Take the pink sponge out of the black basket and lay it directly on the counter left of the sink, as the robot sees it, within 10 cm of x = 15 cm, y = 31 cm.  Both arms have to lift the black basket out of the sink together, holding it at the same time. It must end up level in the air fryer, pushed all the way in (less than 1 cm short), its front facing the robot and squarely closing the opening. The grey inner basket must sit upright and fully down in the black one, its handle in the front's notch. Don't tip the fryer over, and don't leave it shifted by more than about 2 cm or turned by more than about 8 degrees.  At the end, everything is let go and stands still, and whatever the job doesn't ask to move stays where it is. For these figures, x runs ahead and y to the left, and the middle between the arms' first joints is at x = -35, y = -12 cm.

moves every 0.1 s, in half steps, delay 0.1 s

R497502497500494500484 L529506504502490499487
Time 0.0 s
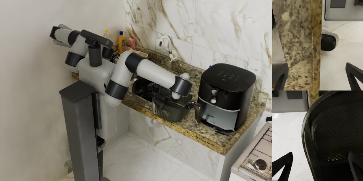C535 R538776610500600502565498576089e546690533 L469777666500600499437499423089e394691662

R489502496498488501484 L559514505502482496487
R488502492497486500492 L582518501501480492494
R495498497500492500500 L548518491497488497500
R493498498500492500483e492472506 L547518494499488496487e548530514
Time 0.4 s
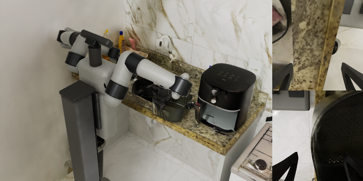C535 R537778609500600501561499579072e546689533 L479778668503600502446503416076e402698667

R490500495498488501483e491470508 L561520501502482496487e561540517
R491494502500484500491 L579516504503480495493
R496490508502490499500 L556508495500490494500
R494498500500496500471 L548516491497488497487
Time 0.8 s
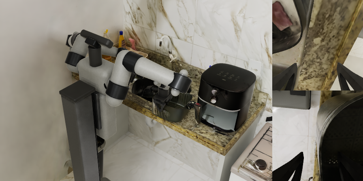C535 R536778608500600500556500583054e544685533 L490780669506600504457506410062e413706669

R496498501500498500471 L557522499500480497487
R495496504500498500484e496482511 L581520497501478492494
R495496504e495480512 L551516489498490494500
R499490511503496500477 L547518494499488496487e546532493
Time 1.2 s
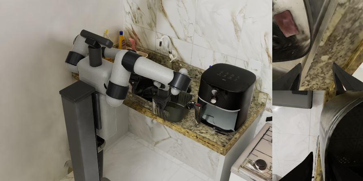C535 R535779606500600498556501583024e544684533 L501783670508600505469508405048e423716669

R498494510503498500476 L558522504500482497487e562526490
R495502497498500501490 L574518498500482494494
L550512492499490496500
L533522493499496498491
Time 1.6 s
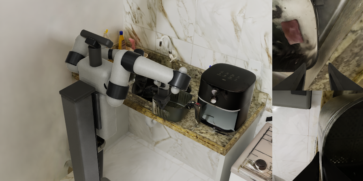C535 R535778608500600500554500584003e544683534 L512786671510599508479510403035e433721667

Re495482510 L522534495498496501491
Re495480512 L520534496499498498495
L522526492e519498495
L516522497500498500500e519490497
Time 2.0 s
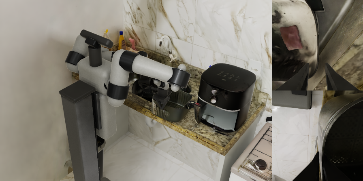C535 R535778608500600499554501584003e543681535 L516791671510599508482510402025e437724666

L512516498
L516510497
L512510495
L509512492
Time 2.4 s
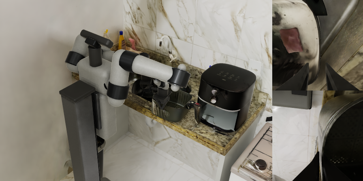C535 R535778608500600499554501584003e543681536 L518794672510599508483510402025e440722665

Re496486508 L509512495
Re495486510 L510514497e514486498
L508512494e513482500
L506502498
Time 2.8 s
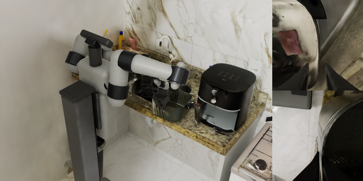C535 R535778608500600500554501584003e543679536 L518796671510599508483509402025e441721665

L509498498
L505502496
L503504495
L503502495
L502502496
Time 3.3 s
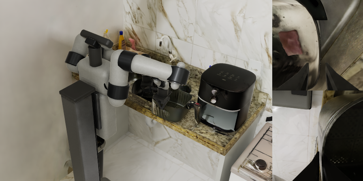C535 R535778608500600500554500584003e543679537 L519796672510599508483510402025e442720665

hold
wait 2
R498500504502504499498 L501530502
R495500507502508499498 L501558502
R486500509500514500498 L495560497
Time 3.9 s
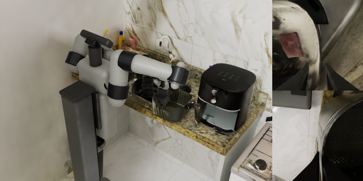C535 R535778608500600500555500583003e543679537 L520797672511599508483510402025e443720665

R483500514500518500498 L496546493
R479500518501518502498 L502530496
R476500521501518502498 L500524497
R476500518501518502498e511518532 L499516496498500501474e507492499
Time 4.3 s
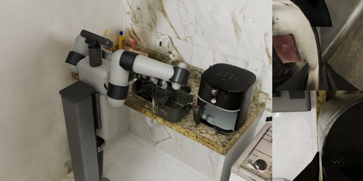C535 R533778610501600500567500574003e545682541 L520807672511599509483511402025e444724663

R476500518501518502498e510518533 L496508495498500501474e506488500
R480500514498514501498 L500496503502500499489
R489500515500512500498 L502496506
R494502508500506500498 L496496508502508499500
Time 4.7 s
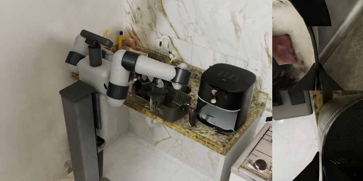C535 R529778613500600499575500566003e547686546 L519810671509599507484509402004e445723663

R497502503 L489496512502514499500
R497500500500500500538 L478494521502524499497
R497500500500500500538e497486505 L469494529503528500497
R499470498498500501540e489464496 L466494534504530502497
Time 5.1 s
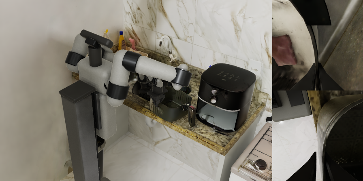C535 R529778614501600500576499565022e547687547 L517810672512599505471508405004e442719665

R502440499498500501520 L466494537503528500497
R504438499501500502508 L472494532503522500497
R512448487499488498511 L472494534503524500497
R522448479499476496510 L470494536503530500497
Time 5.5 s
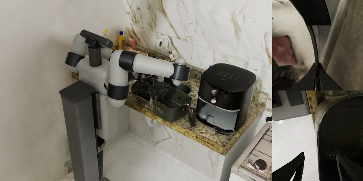C535 R530769614501600500575499566054e544679545 L511810676513599503453509412004e437711667

R530458480501470492509 L471494537503526500496
R534474482499468490505e459448461 L476494533503518500496
R528492477496466493506e464460467 L488494520501510502496
R534488482498468491500 L494494515
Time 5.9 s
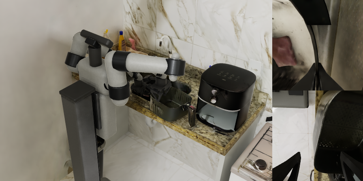C535 R534763611505600500557497582064e538669537 L507810680514599501439509421004e434707668

R535488483499468490505 L498494510503500500521
R532496476498468491500 L498496510503500500521
R530498477498468494505 L496466508501500502517
R532496479498470494500 L497440503
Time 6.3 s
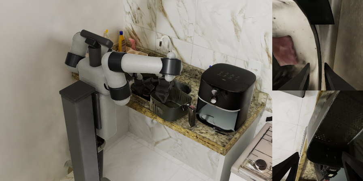C535 R540761608512599503534493594070e533665531 L507809682513599502438510422023e434706668

R521498482497484497500 L497450503
R517498483497486497500 L510458515496496498514
R520498483498476494500 L516458526489492496514
R520500480498480494500 L519458526490494495507
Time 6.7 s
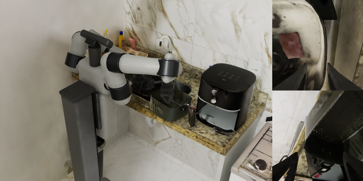C535 R545761606515599505516492598072e530664526 L509799683514599500439509421034e432700668

R520500483499484496506 L528460542492492494523
R518498485499480496506 L532472544485490492522
R521498485499480496500 L538476549484490490511
R522498486499480496500 L542480538484492490523
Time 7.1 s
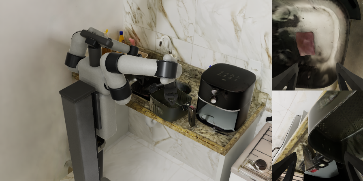C535 R548760603518598506501494600077e528664523 L515790694520598495445508417059e434698668

R520498486500478497500 L544482536482492491523
R520498486500478497500 L544480536484492490512
R512500490500488497500 L527490519490496495500
R517500489502484496506 L509502495
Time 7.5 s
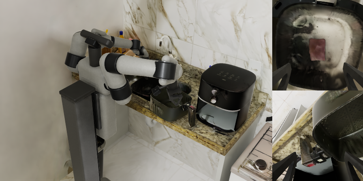C535 R552760601520598509485494599077e527664522 L523784703528595488450503413081e439700668

R523498483500472494506 L500510487
R532496479499468493506 L499508490
R530496480499468493500 L499506493
R524498482500470494505 L501506492
